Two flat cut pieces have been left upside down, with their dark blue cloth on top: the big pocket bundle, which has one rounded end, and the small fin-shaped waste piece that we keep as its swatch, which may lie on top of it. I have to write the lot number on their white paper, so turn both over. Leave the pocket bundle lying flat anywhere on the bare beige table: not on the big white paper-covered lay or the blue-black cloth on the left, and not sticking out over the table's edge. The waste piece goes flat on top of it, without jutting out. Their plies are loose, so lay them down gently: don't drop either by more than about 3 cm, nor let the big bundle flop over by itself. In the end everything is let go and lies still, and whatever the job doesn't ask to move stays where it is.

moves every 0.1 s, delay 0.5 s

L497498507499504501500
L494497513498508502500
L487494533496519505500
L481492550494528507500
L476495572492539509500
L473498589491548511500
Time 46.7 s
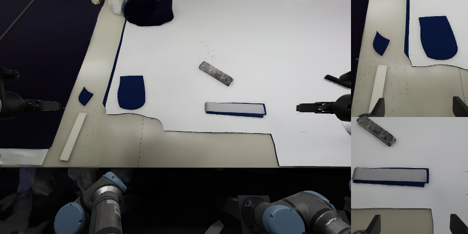C566 R616617313503588547600499497087 L384616314500588547600500499088

L474509600491552511495
L477518607491554511495
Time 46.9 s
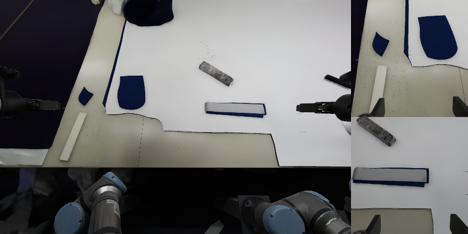C566 R616617313503588547600499497087 L383616316501589546600501495088

L483530610492554510494
L488540610492553509490
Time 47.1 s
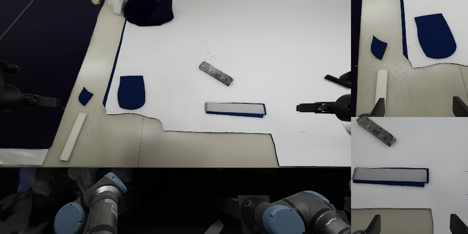C566 R616617313503588547600499497087 L381615321503590544599503486088

L496550607493551508500
L501558605493550507500
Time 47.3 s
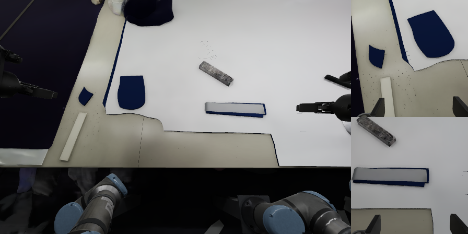C566 R616617313503588547600499497087 L378614330507592540594507468088

L508565600494548506500
L513571596494547505500
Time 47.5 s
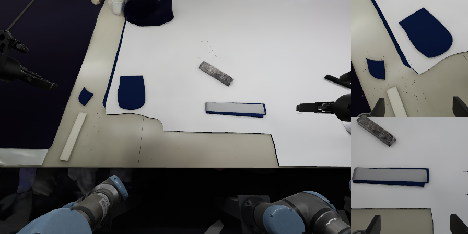C566 R616617313503588547600499497087 L374617346512594533581510443085

L519577590495545504500
L523582585495544503500
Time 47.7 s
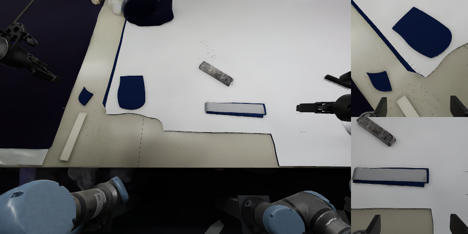C566 R616617313503588547600499497087 L373621359515595526566510426083

L528586579496543502500
L531589575496542501500
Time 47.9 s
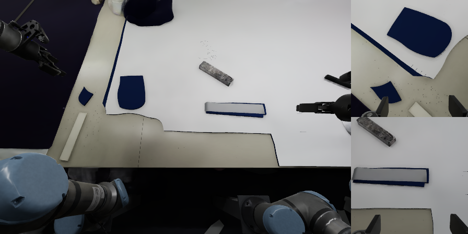C566 R616617313503588547600499497087 L373628372517596520549509414078

L535593568496541501500
L538595563496540500500
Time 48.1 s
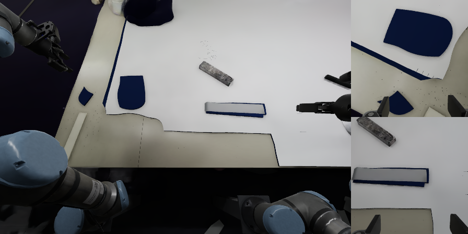C566 R616617313503588547600499497087 L374635380518597516536508407078

L541598557496539500500
L544600552496538500500
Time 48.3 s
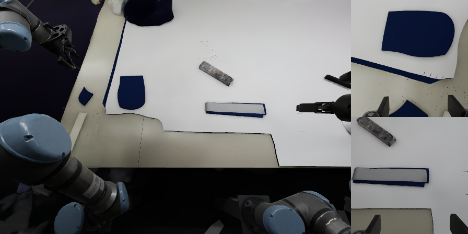C566 R616617313503588547600499497087 L376644391519598510518507402078

L543596544497535499500
L542590537497533499500
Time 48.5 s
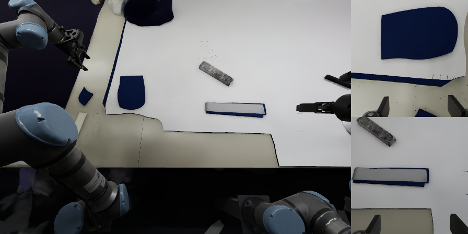C566 R616617313503588547600499497087 L381657402520598504496505400078

L534573528497526499500
L527557521498521499500
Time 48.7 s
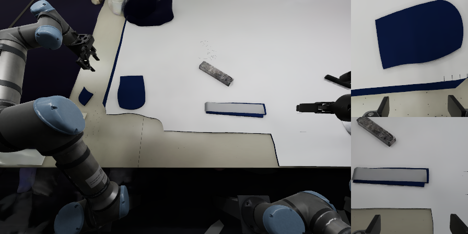C566 R616617313503588547600499497087 L385669410521598499480503402078

L518538513499513499500
L511523508499508500500
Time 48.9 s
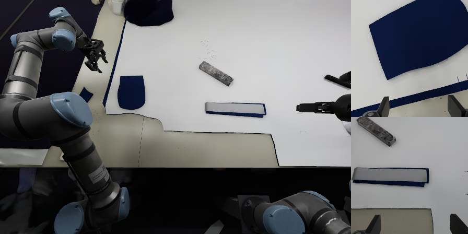C566 R616617313503588547600499497087 L390681416520598494465502406078

L506513504500504500500
L503506502
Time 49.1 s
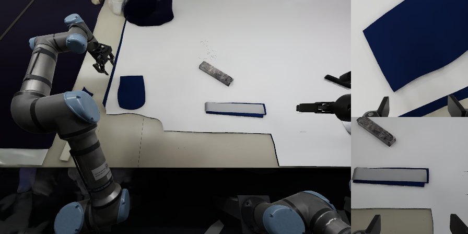C566 R616617313503588547600499497087 L394689419520598491456501410078

L502503501
L501502501
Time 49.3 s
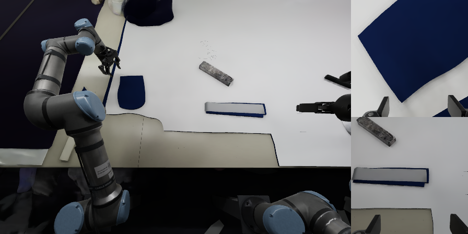C566 R616617313503588547600499497087 L398697422519597488446500416078

hold
hold
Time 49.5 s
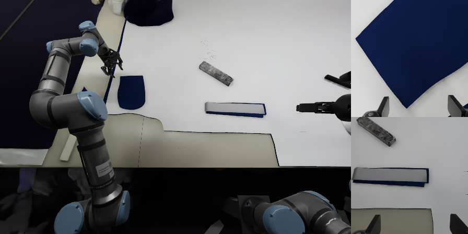C566 R616617313503588547600499497087 L399699423519597487444500417078

hold
hold
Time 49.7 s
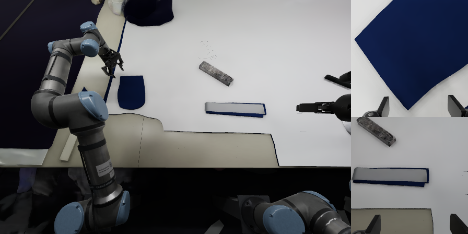C566 R616617313503588547600499497087 L400700423519597487443500418078

hold
hold
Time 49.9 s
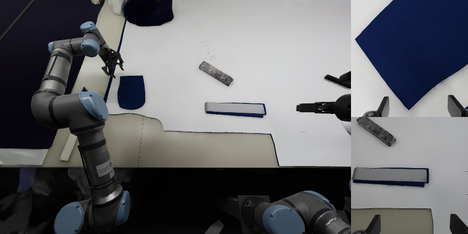C566 R616617313503588547600499497087 L400700423519597487443500418078

hold
L498504502501499502500
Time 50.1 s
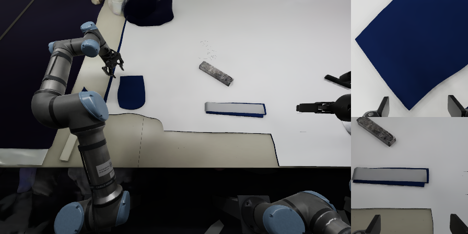C566 R616617313503588547600499497087 L400701424519597487443500418078

L497509504503498505500
R495504502499497498500 L495521508506496510500
R490509505497493496500 L494530511509495514500
R476522511493483490500 L494535512510494516500
R463535516490475484500 L494539511511494516500
R446549520486463477491 L497533507508495512500
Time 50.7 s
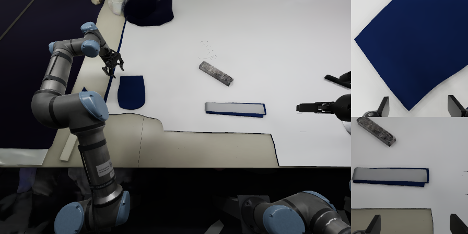C566 R616617313503588547600499497087 L400701423518597487443500418078

R433560522483454472491 L500527502506497508500
R422567520481446467487 L504517496504498504500
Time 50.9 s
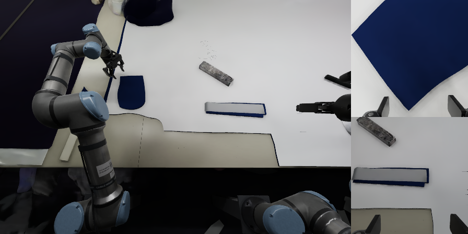C566 R616617313503588547600498498087 L399705424514599490445499417078

R416571517480442465487 L507510491502499502500
R412572510479439463491 L514504481
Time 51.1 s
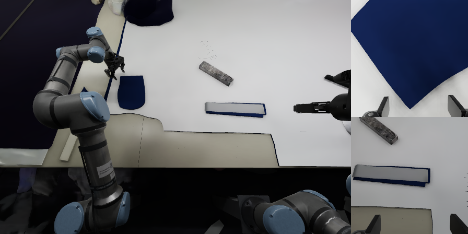C566 R614619314503589545600495503087 L398708426509599493446499416078

R411571504480437462492 L520500474
R411569496480436461491 L528498463
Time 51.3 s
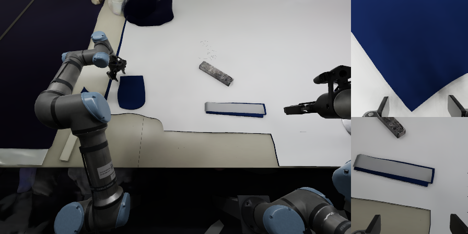C566 R606626317506592539597485521087 L398714427502600498448499414078

R412567490481435461491 L534498454
R414564484481435460491 L539498447
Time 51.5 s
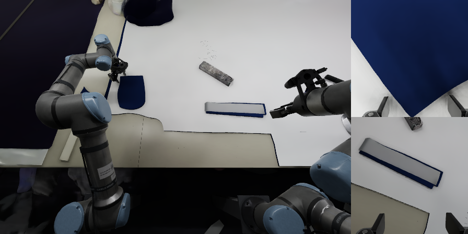C566 R599632319509593535590477538079 L398716426501600499449499414078

R415562479482435460491 L541498443
R418559473482436459491 L543497441
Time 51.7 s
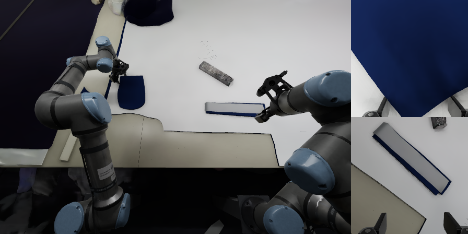C566 R586643321517594529567468567074 L400717424501600499449500414078

R420556469483436459491 L544497440
R423553464484436458491 L544497439
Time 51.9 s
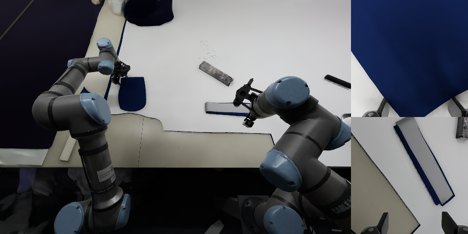C566 R578649321522594527548465580070 L402717420501600499449500414078

R425551461485437457491 L544497439
R428549456486437455491 L544497439
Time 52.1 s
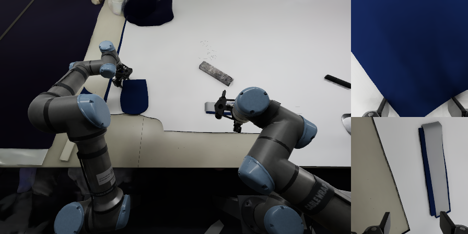C566 R565659319532591527511468594065 L408717413500600499449500414078

R430547453487438454492 L544497439
R433544449488438453491 L544498439
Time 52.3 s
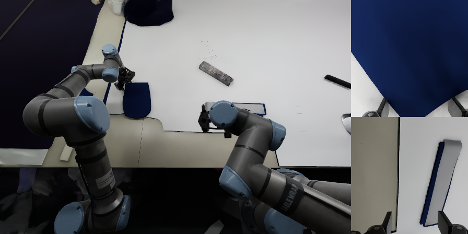C566 R557664317538588529488473596061 L412717407500600499449500414078

R435542447489439452491 L544498439
R438540443491440451492 L545498439
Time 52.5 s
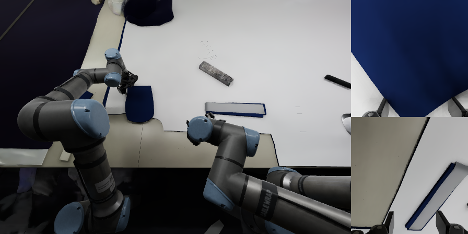C566 R545672312545582536453487587056 L419717398500600499449499414078

R439538440493441449492 L545498439
R442536437495442448495 L545497439
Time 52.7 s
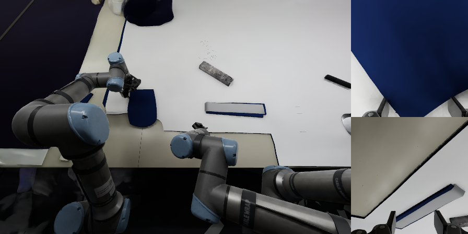C566 R536678306549575544431503572052 L424717391500600499449499414078

R444535434497443447495 L544497439
R447532430500444446500 L544498440
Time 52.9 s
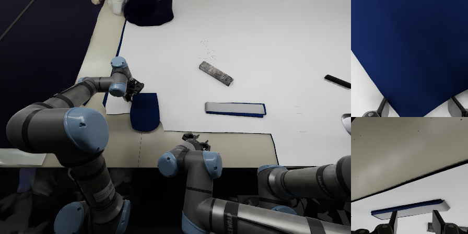C566 R528683300551568553417521552048 L429717383500600499449499414078

R449530427503444445500 L544498440
R453530425506446445500 L544498440502500499500
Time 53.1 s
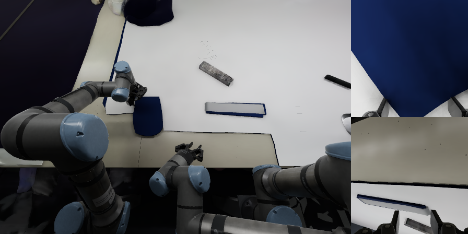C566 R522687295549562561413535535043 L433717378500600499449499414078

R456530425509448446500 L544499439
R464535434514456451500 L544499439
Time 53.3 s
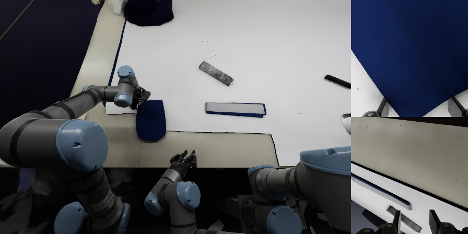C566 R515691288545553571417554513040 L439717370500600499449499414078

R470540444518463457500 L545499439
R479542463521475468500 L545498440
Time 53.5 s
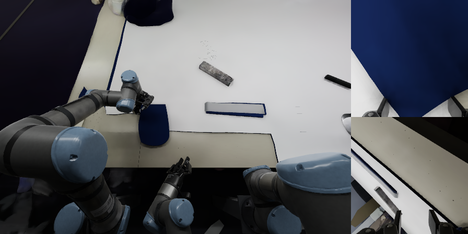C566 R508695280538545581430571494039 L444717363500600499449499414078

R487543479522484478500 L544498440
R492537490519491487500 L542498443
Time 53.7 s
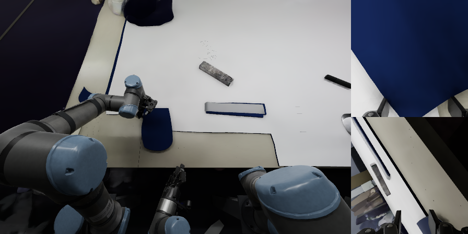C566 R503699271527536589451585481039 L449717356500600499449500414078

R496530498516495493500 L539498446
R498520500511497497500 L533498454
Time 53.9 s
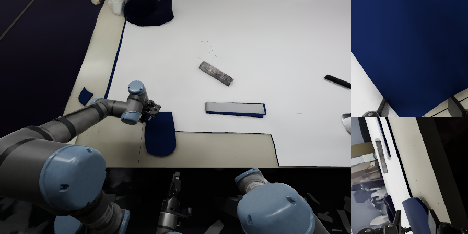C566 R498703262515527595474594478039 L454717348501600500449501414078

R499513501507498499500 L528498462
R499507500504499499500 L520498473
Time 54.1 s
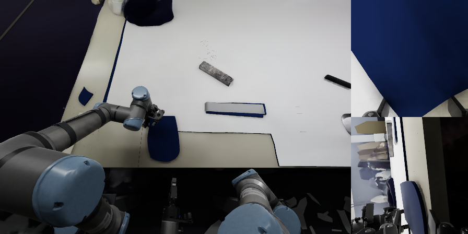C566 R495708257507517598491598484039 L460717341501600500449501414078

R499504500 L514498481
L509498489
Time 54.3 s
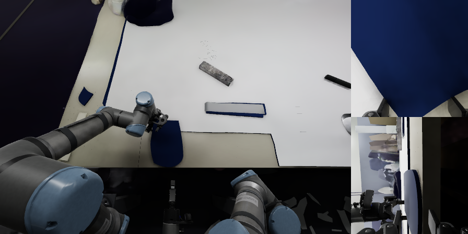C566 R494713255503506600499600494039 L466717332501600501449501414078

L505498494
L503498498
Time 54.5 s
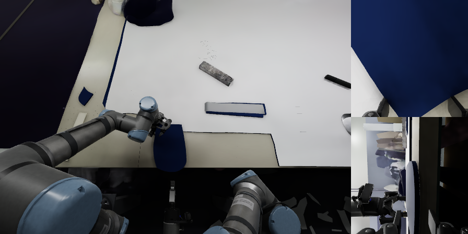C566 R494715255502502600500600498039 L469717328501600501449501414078

L501498499
hold
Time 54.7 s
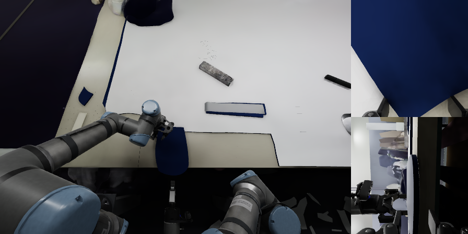C566 R494716256501500600500600500039 L472717324501600501449501414078

hold
hold
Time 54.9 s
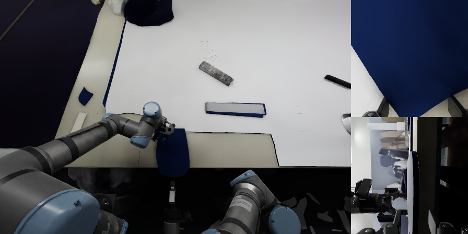C566 R494717256501500600500600500039 L473717322501600501449501414078

hold
hold
